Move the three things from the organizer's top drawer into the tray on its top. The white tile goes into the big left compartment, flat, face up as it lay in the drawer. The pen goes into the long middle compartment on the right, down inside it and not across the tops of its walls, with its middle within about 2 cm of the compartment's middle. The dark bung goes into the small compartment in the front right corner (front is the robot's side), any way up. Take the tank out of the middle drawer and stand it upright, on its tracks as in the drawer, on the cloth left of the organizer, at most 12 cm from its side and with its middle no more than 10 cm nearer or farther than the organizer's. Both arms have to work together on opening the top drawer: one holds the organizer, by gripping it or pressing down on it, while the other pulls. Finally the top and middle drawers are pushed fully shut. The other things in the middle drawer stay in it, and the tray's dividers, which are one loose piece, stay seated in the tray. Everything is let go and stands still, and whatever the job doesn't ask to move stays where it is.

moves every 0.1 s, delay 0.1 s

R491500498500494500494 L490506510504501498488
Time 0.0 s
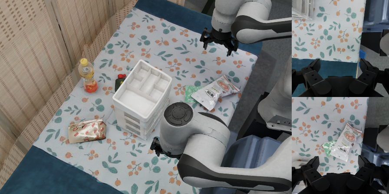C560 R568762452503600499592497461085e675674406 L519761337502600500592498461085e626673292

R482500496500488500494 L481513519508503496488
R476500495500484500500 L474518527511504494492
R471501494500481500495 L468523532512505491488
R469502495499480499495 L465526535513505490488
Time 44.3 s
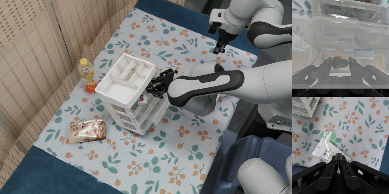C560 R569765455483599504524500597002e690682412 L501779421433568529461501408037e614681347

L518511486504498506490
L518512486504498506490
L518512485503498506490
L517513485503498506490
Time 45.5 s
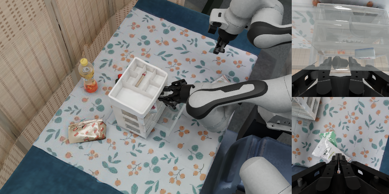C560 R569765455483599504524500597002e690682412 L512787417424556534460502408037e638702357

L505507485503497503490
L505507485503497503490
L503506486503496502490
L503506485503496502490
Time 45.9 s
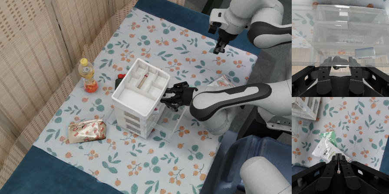C560 R569765455483599504524500597002e690682412 L514789416423553535460502409037e642708358

L503505485503497502490
L503505485503497501490
L504505485503497501490
L504505485502497500490
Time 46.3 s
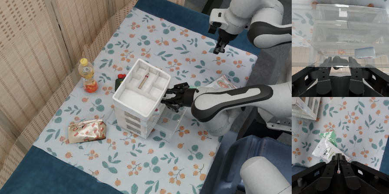C560 R569765455483599504524500597002e690682412 L514789416421551536460502408037e644712359

L504505485502497499490
L504505485502497499490
L504505485502497499490
L504505485502497499490
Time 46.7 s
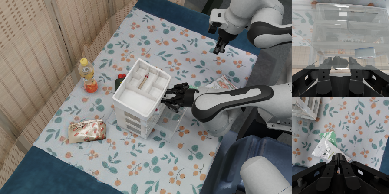C560 R569765455483599504524500597002e690682412 L514789415421550536460502408037e645713359

L504505487501497499490
L504504492
L503502497
hold
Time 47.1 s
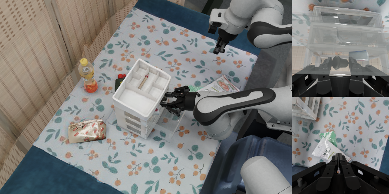C560 R569765455483599504524500597002e690682412 L515790412420550534462504407037e647714358

hold
hold
L499500501
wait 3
L499500502
L499500502
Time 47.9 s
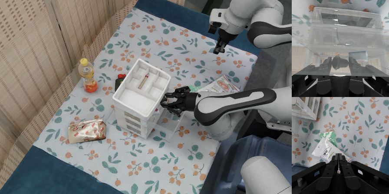C560 R569765455483599504524500597002e690682412 L515791412420550534463504407037e647714358

L499500502
hold
hold
hold
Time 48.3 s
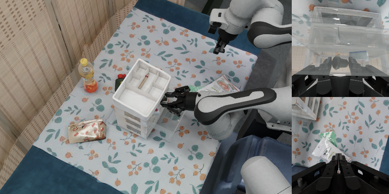C560 R569765455483599504524500597002e690682412 L515790412420550534463504407037e647713357

hold
L503500498496501493490
L507500497491502487490
L512498495489503482490
L517496495489503478490
L523496494491502477490
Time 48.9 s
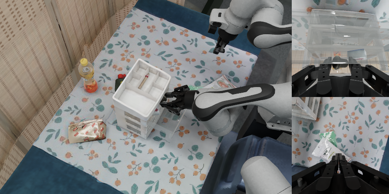C560 R569765455483599504524500597002e690682412 L515789411423557530463499407037e642704354

L527498493493501477490
L529496495494501478490
L528495496495502479490
L526491499495501477490
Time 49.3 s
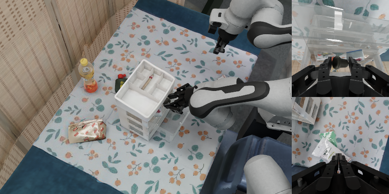C560 R569765455483599504524500597002e690682412 L519787408434572523466498406037e628681338

L524488501495500475490
L520484506496499472490
L516480511498498470490
L512475515499498471490
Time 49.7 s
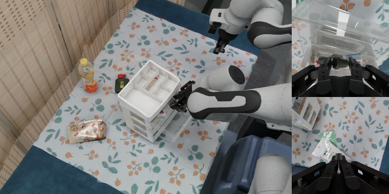C560 R569765455483599504524500597002e690682412 L525783405452586516470501405037e613669319

L509469518500497472490
L505463521502496474490
L501458523504496474490
L498456524505495474490
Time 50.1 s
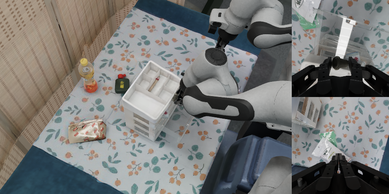C560 R569765455483599504524500597002e690682412 L528775407478597513477508403037e604667312

L497457523505495474490
L498471519503497482490
L499485515502499489490
L501496512501501495490
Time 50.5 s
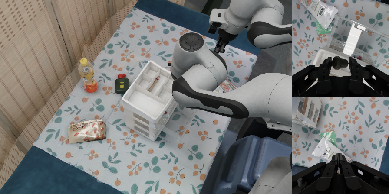C560 R569765455483599504524500597002e690682412 L527764411499599516486516402037e599666312

L503501508501501497490
L503500506
L502498505
L501497504
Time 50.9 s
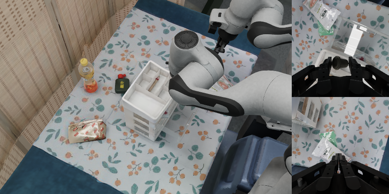C560 R569765455483599504524500597002e690682412 L527764413502599516487516402037e597666313

L500497502
hold
hold
hold
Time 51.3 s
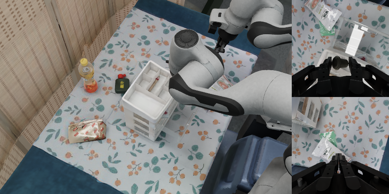C560 R569765455483599504524500597002e690682412 L527763414502599517486517402037e596666313

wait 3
L497502509500501500490
L494503518500503500490
L491504527500504500490
L488506533500504500490
L489506526499503501490
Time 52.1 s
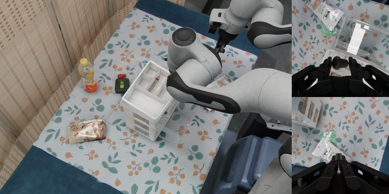C560 R569765455483599504524500597002e690682412 L527763417504598518484518403037e594666315

L491504518
L493508510
L495511505
L496515503499500503490
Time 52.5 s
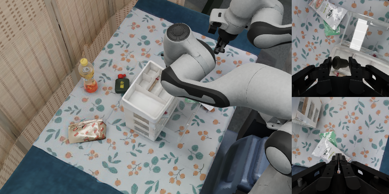C560 R569765455483599504524500597002e690682412 L525765422506598517482518403037e588667319

L496518503500500503490
L496517502500499504490
L496516500500499504490
L497511499500499504490
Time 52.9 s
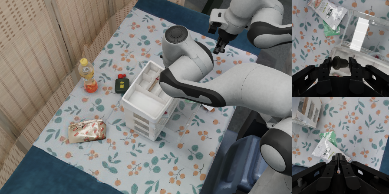C560 R569765455483599504524500597002e690682412 L525769423507598517482518403037e586668320

L497506499500499504490
L497503499500499504490
L497502499500499504490
L497502499500499504514
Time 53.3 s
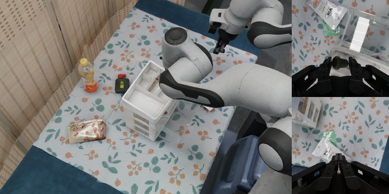C560 R569765455483599504524500597002e690682412 L525771423507598517482518403037e585668321

L497502499500499504508
L497502498499499504508
L498502497499499503500
L498501497
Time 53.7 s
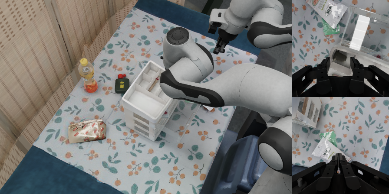C560 R569765455483599504524500597002e690682412 L524771423504598517482518403045e585668321

L499499497
L499493498
L500486498
L503477490500502506500
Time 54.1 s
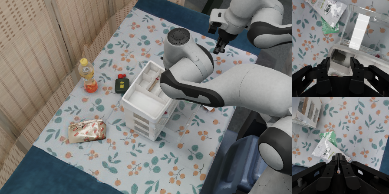C560 R569765455483599504524500597002e690682412 L524771423503598517482517403045e586668320

L506469481500503511500
L509476470500505517508
L512486461500507522508
L513497454501507525509
